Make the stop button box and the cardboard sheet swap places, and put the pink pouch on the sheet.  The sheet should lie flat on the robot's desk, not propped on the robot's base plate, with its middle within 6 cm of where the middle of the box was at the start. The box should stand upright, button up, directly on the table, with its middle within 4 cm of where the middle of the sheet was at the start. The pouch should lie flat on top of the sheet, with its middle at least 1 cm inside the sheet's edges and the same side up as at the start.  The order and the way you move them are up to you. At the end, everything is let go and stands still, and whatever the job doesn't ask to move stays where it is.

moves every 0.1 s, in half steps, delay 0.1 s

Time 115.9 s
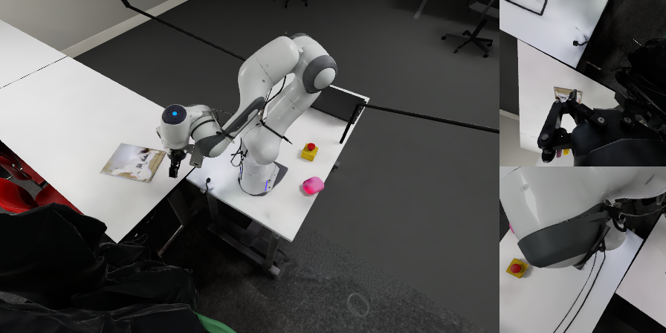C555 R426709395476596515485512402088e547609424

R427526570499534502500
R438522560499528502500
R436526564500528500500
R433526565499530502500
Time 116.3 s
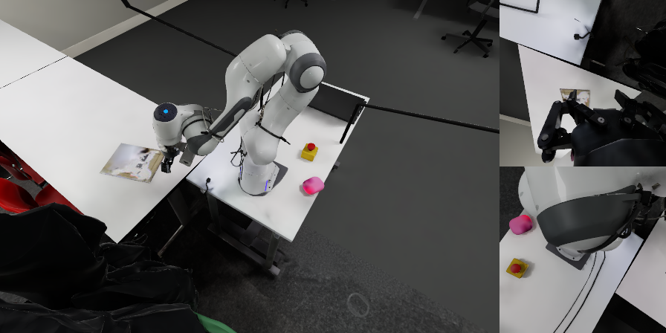C555 R419713404478596517471510405088e538604419

R426530572501534503500
R437524562502528501500
R434528563500530500500
R430528565499530502500
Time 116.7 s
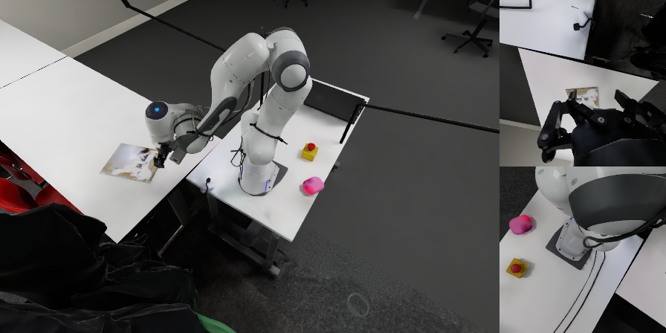C555 R411717412480596519458509410088e527600415

R425530574499534502500
R436526564501528503500
R435528566502528501500
R432530566501530503500
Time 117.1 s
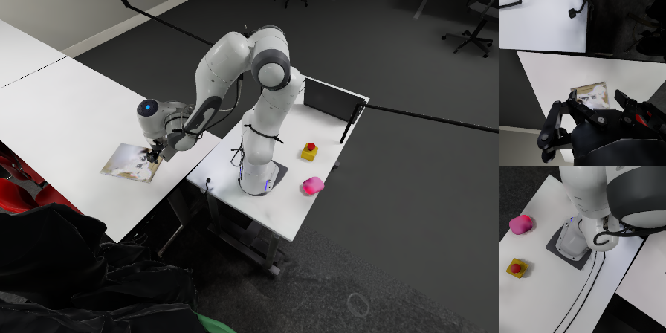C555 R403721421483596521445508417088e514598413

R428530573501534503500
R437526565501528503500
R435528566501528503500
R432530569501530503500
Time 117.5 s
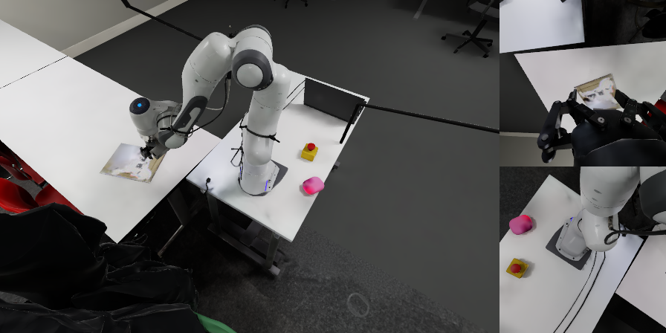C555 R396725429485596522433507426088e502598413

R427532575501534503500
R436528564499528502500
R436530564499528502500
R433532565498530503500
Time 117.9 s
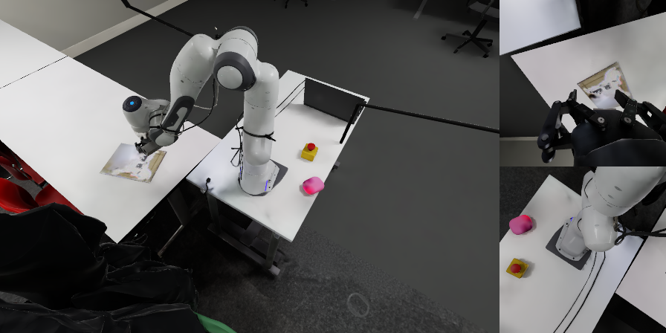C555 R388729438488596524423507436088e491599414

R427534570498534503500
R438528560498528503500
R434530563499530502500
R433532565496532502500
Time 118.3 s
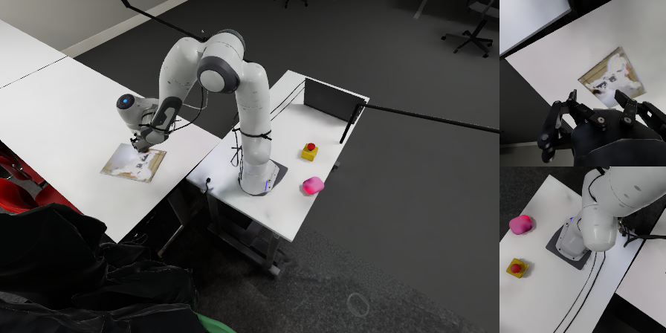C555 R380733447491596525415505447088e480603415

R427534570496534502500
R439528561497528501500
R440530564500530500500
R437532565498532499500
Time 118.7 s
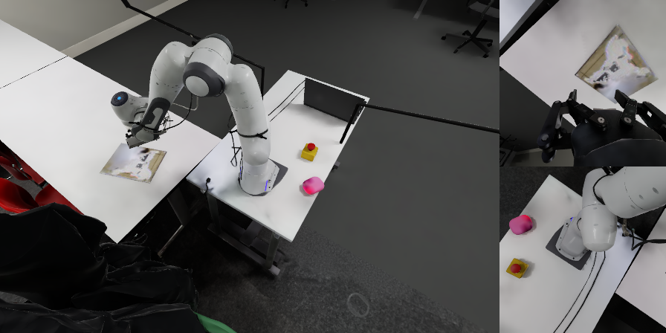C555 R372737455492597524409503460088e470607417

R434532570498536499500
R445528560498530499500
R443530564498530499500
R440534564497532498500
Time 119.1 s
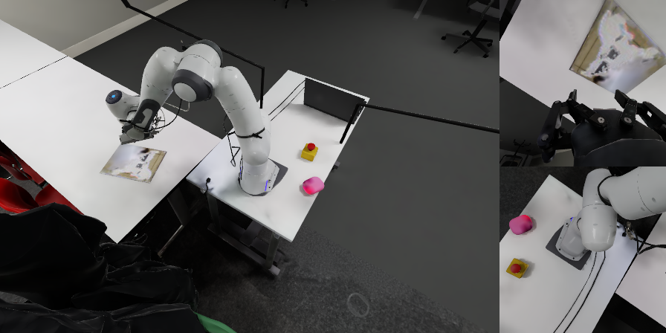C555 R364741464495597525404502473088e460613419

R437536569497536498500
R445532560497530498500
R443538559498530499500
R442542561497534498500
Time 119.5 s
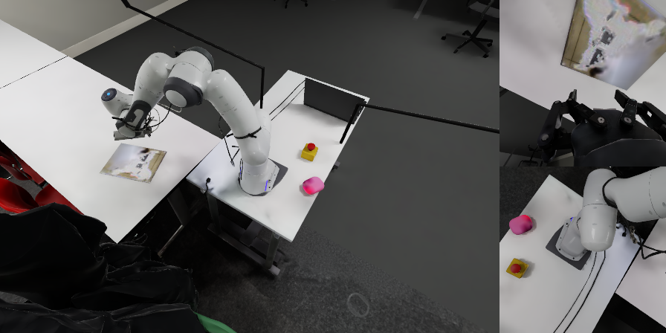C555 R357746472498597524401501488088e452621422

R437548565496536500500
R446540554497530498500
R445548556498530499500e442586519
R448550551498530499500
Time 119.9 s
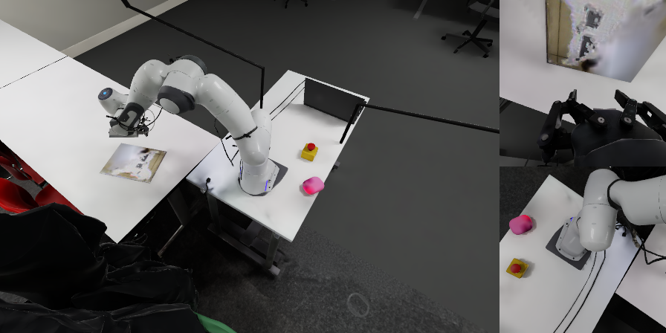C555 R350752480501597523400500502088e444630425

R449550549497530501500
R452548544498528499500
R462536536498522499500
R472532527498516499500
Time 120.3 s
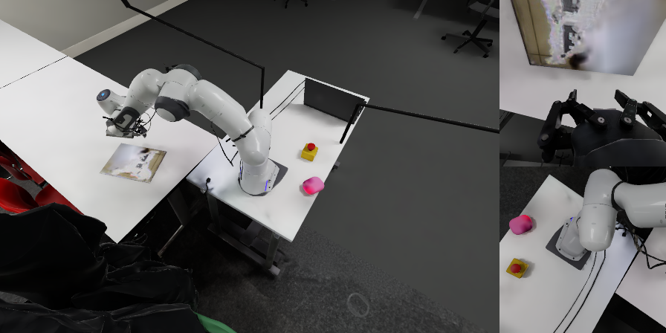C555 R344759486503598522401500515088e438640427

R479528520498512499500
R485526514497510498500
R488522512497508498500
R489520510497508498500
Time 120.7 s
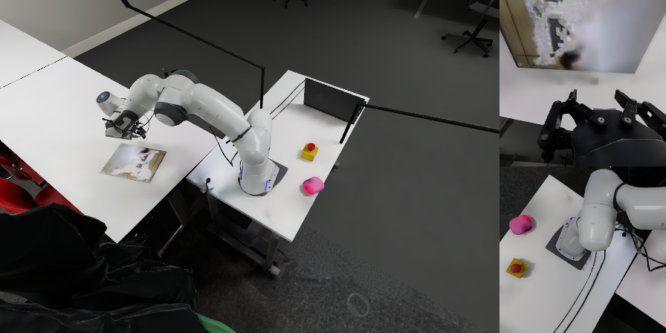C555 R342764489504598522402500520088e436647429

R490518508497508498500
R491518506496508500500
R493518508497506501500
R494512506497506501500
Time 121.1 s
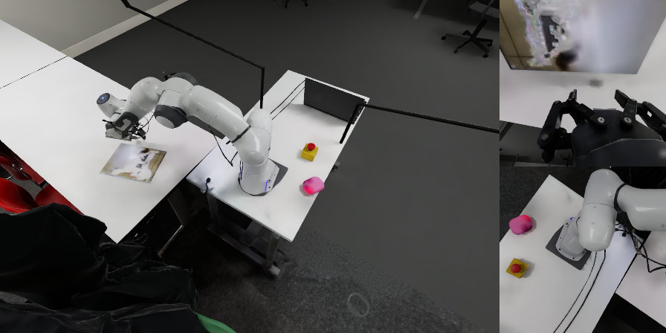C555 R341767490505598522402500521088e434650430

R495506504
R493502503
R493498503
R493498503
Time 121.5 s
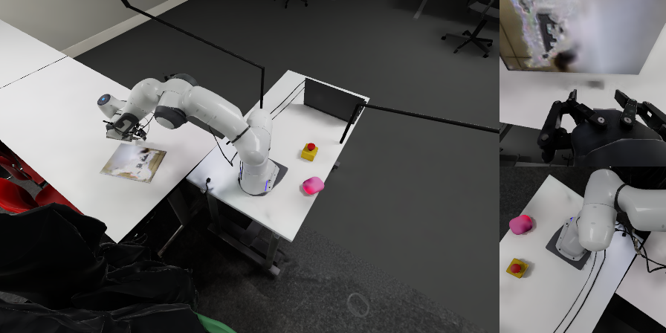C555 R341768490505598522402500522088e434651430

R496500502
hold
hold
hold
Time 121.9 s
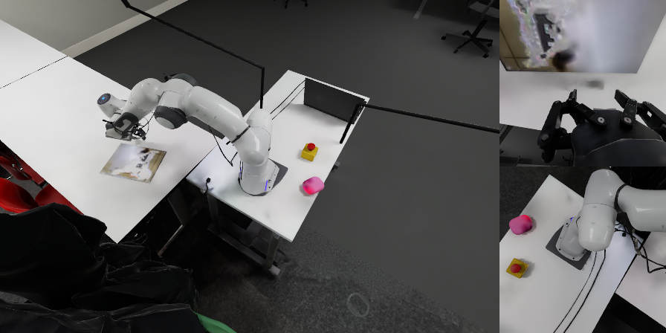C555 R340768491504598521403499523088e434651430

hold
hold
hold
hold
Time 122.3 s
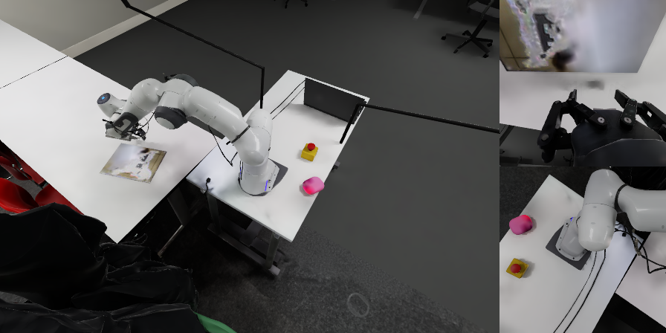C555 R340768491505598521403500524088e434652431

R500512488
R499524478
R498532476
R497534475
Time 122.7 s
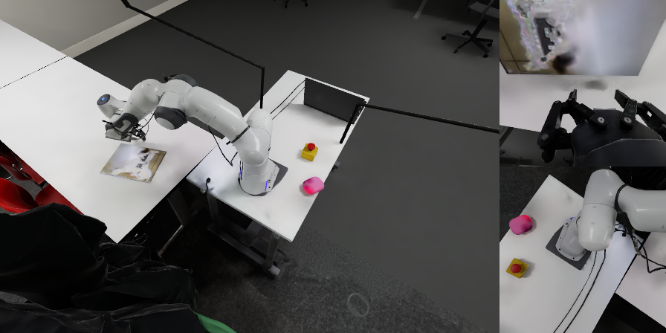C555 R340770489505598520403500524088e434653430

R495528481
R492520486
R488512486
R486506485
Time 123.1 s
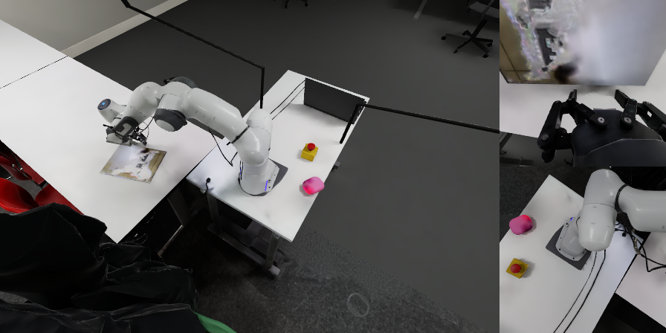C555 R341774485507598519403502524088e433654430

R485504482503496502500
R484504481503494502500
R484504481503492502500
R485504482503492502500
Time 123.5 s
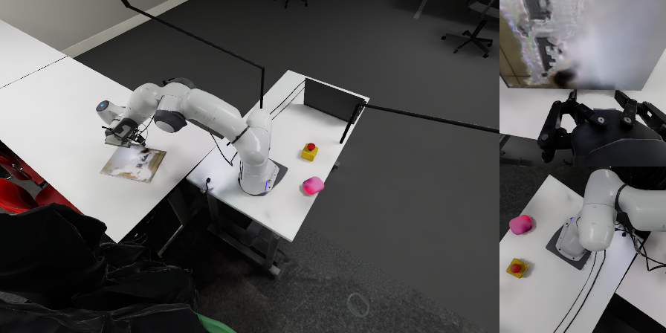C555 R339774483506598519403502524088e432655429

R486504480503490502500
R485504479503488502500
R486504477503486502500
R487506476503484502500
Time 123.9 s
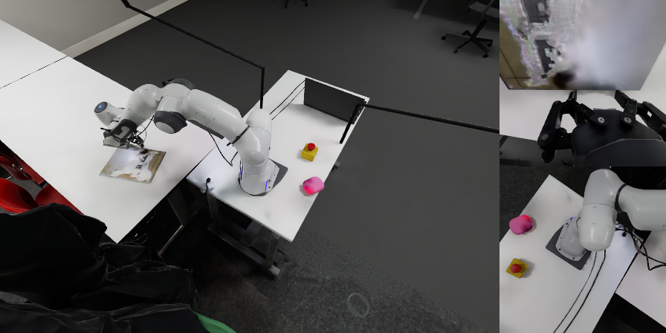C555 R338774480505598519402501522088e432655428

R487508476504482500500
R488508474504482500500
R488508474504482500500
R489508475504482500500
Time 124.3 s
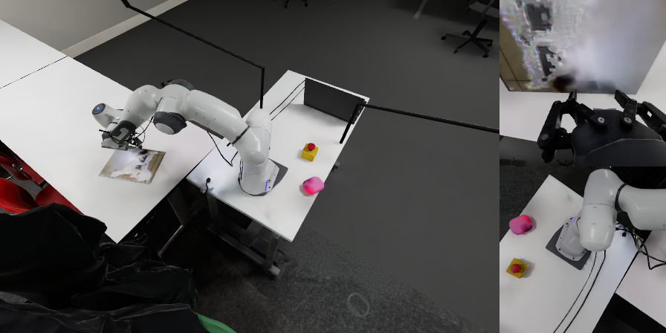C555 R336774477505598519402501518088e432655427

R488508477504482500500
R490508478503482502500
R491508476503482502500
R491508476503482502500
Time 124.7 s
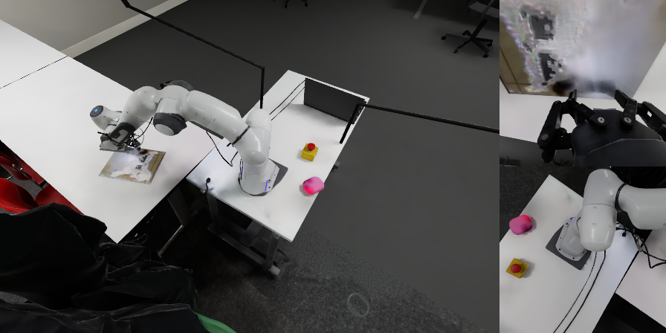C555 R334774473504598519401501514088e432655425

R493508477504482500500
R494508475504482500500
R495508474504482500500
R495508474504482500500
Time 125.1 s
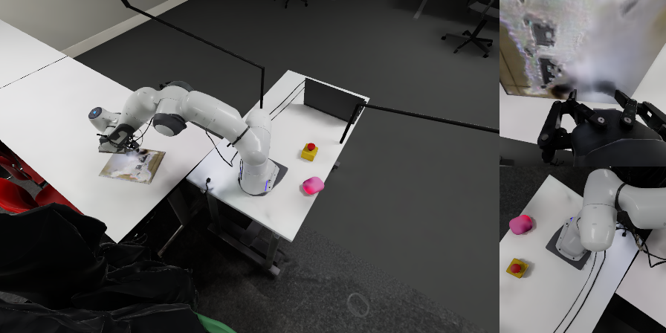C555 R333774471503598519400501510088e431655424

R495508474504480500500
R496508472504480500500
R498508473504482500500
R498508473503482502500
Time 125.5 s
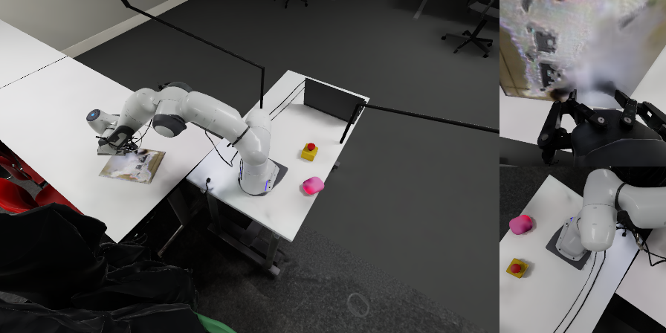C555 R331774467502598519400501505088e431655423

R499508471503482502500
R500508472503482502500
R502508473504482500500
R505508473504482500500
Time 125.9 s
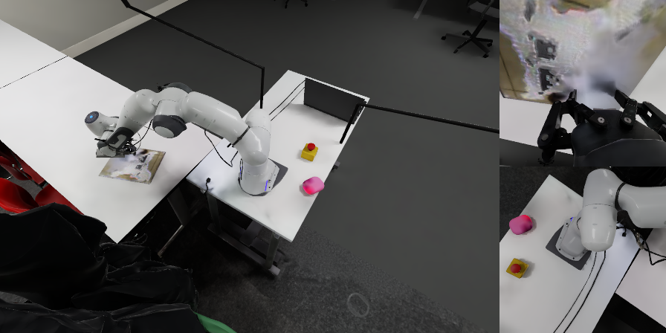C555 R329774464500598519400500500088e431655422

R506508471503482499500
R507508469503482499500
R507508469503480499500
R508508467503480499500
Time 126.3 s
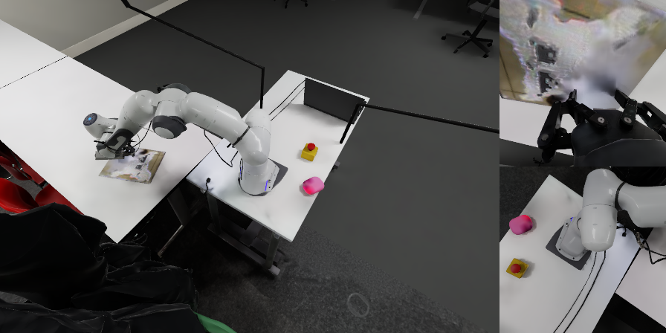C555 R328774461500598520400500496088e431655421

R509508466503480499500
R510508464503482499500
R510508464503482499500
R513508463502482501500
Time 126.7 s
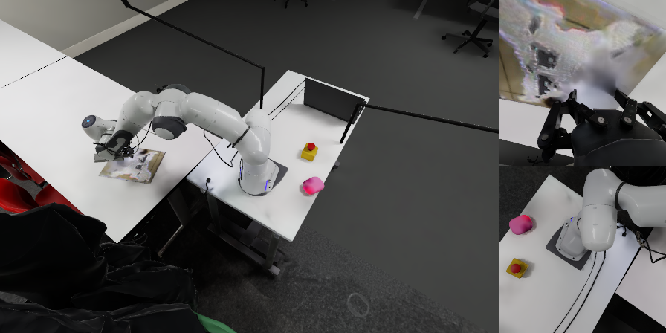C555 R327774458499598520400500491088e431655420

R515508464502482501500
R517508464503480499500
R516508463503482499500
R517508461503482499500
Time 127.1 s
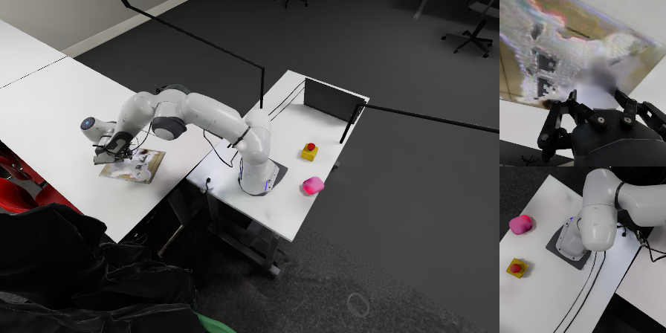C555 R326774455498598520401500487088e431654419

R518508459502482501500
R519508460502482501500
R519508460502482501500
R519508460502482501500
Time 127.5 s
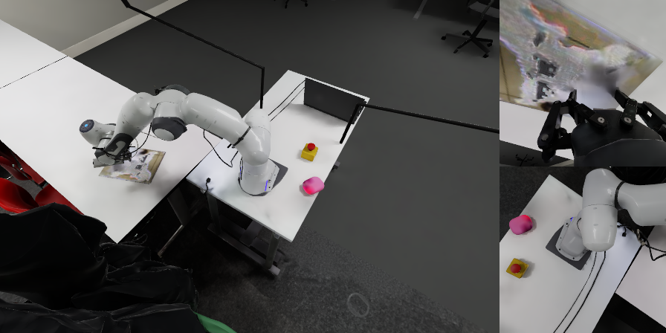C555 R326774451496598520402500482088e431654418

R519508460502482501500
R519508460500484500500
R521508461500484500500
R521508461502484501500
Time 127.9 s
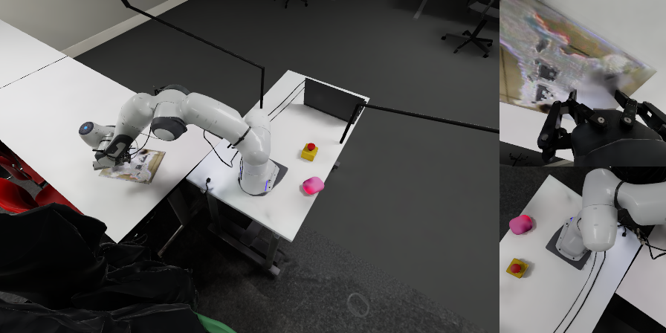C555 R326774448496598520403500477088e431653417

R520508468502486501500
R521508466502486501500
R521508466502486501500
R521508469502486501500
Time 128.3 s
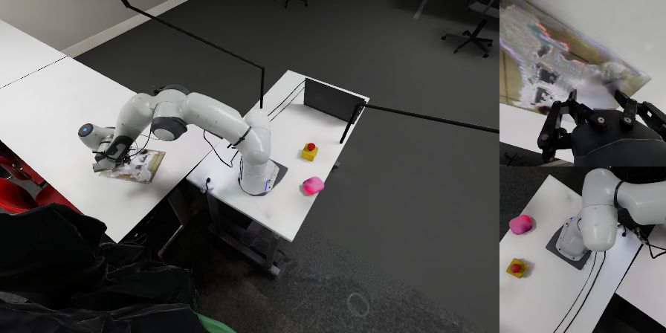C555 R326774445495598520403500474088e431652416

R521508473502488501500
R522510478500490500500
R522510483500490500500
R521510485500492500500
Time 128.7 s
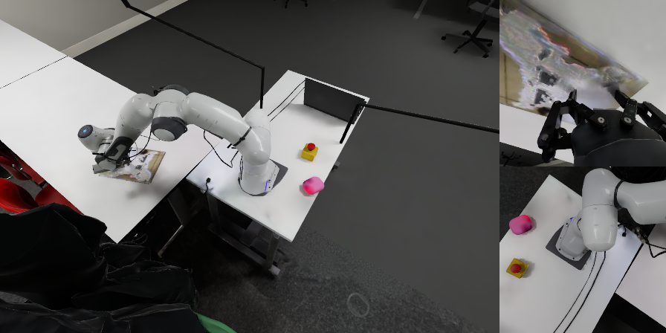C555 R326774443494598520404500472088e431651415

R521508485500492500500
R522510487501494498500
R522510490
R522510495
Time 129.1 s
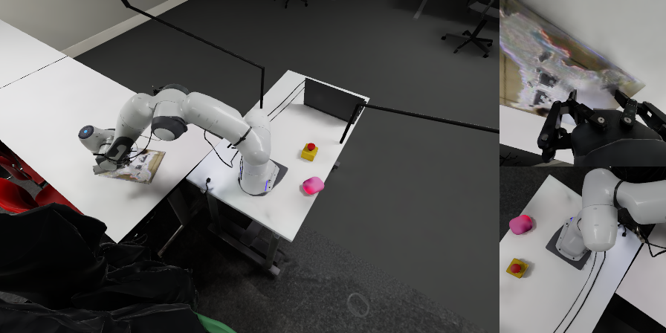C555 R326773442493598519405499469088e432650415

R520510498
R518510501
R515510502
R512510503
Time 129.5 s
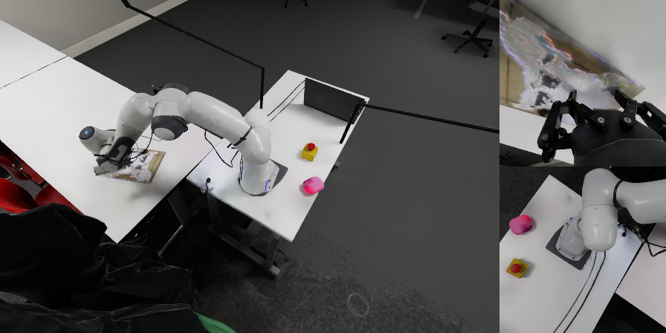C555 R327773441493598519405499468088e432649414

R511510505
R509510505
R509510505
R509510505
R509510505
R509510505
R509510505
R507510504
R507510504
R506510506
R506510506
R508484514
R510460522501504498500
R516456552501514498500
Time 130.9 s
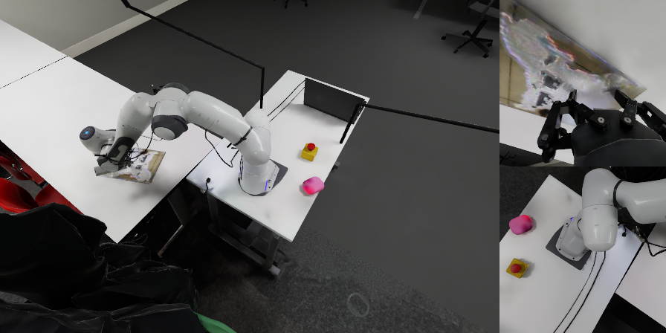C555 R328773441493598519405500468088e432649414

R518452579500524500500
R516454596500532500500
R517460604499538502500
R513466602499540502500
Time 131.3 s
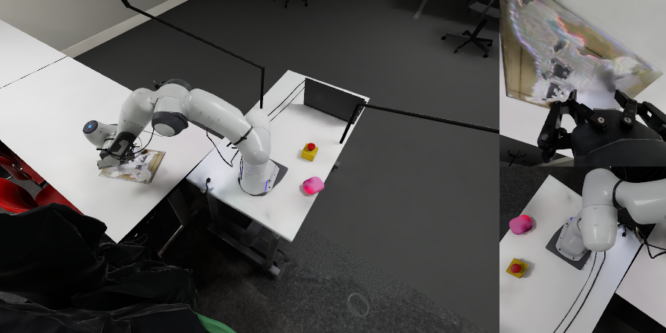C555 R332771451496598521403501477088e434646417

R513470599499540502500
R502472569499530502500
R500472570499530502500
R498472573499534502500
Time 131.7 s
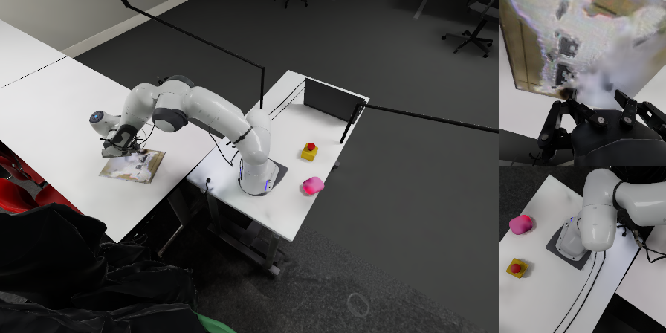C555 R337771464499598521400501493088e434646421

R496472584499536502500
R489472573499530502500
R485484568501526503500
R480494560501524503500
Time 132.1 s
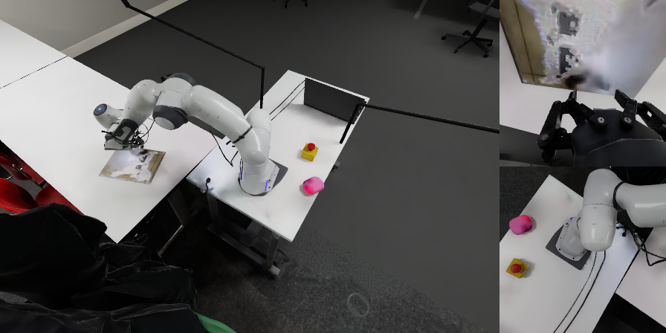C555 R340769475503598521400502507088e435646424

R478500555501524503500
R475502548501520503500
R470504533501516503500
R467506520501510503500
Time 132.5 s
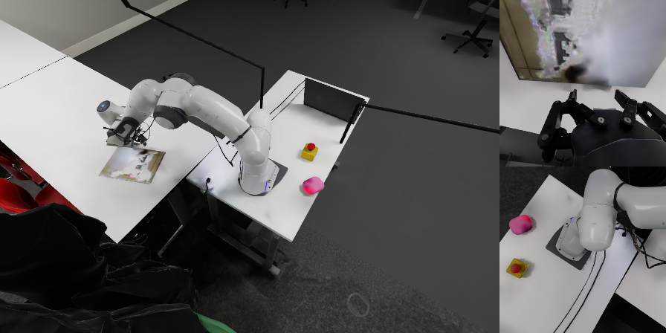C555 R342771481505598521401502516088e434648427

R465506512501508503500
R466504510501506503500
R464500509500506504500
R464498509500504504500
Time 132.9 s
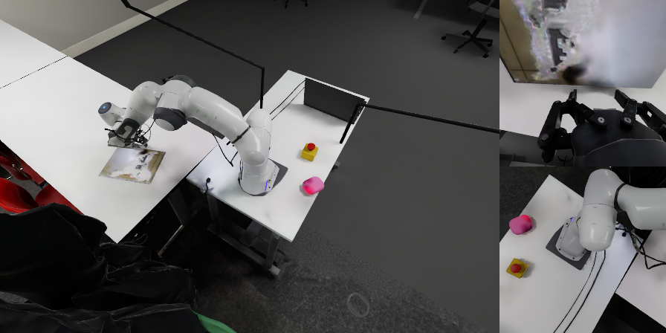C555 R342774482506598521402502518088e434651427

R465500507
R466504505
R468504506
R468504506
R468504506
R468504506
R468504506
R468504506
R471504506
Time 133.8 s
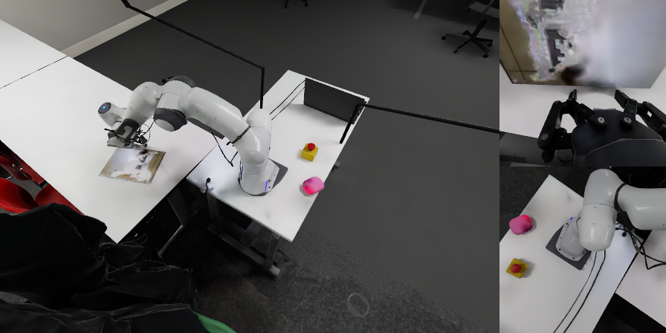C555 R342774482505598520402501518088e433651427

R473504507
R475504506
R500500500500500500500
hold
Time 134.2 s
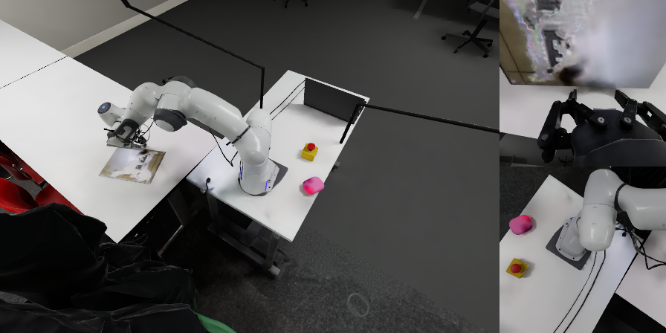C555 R341774482505598520402501519088e433652428

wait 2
R498500499
R497502498500502500500
R495502497501504503500
R491502495
R492502493
R492502490
R489502487
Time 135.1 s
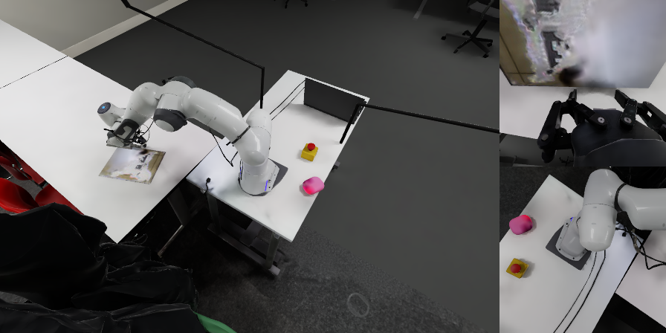C555 R341774481505598520402501520088e433652427

R489502484502498501500
R486502480
R484502476502494501500
R483502474502492501500
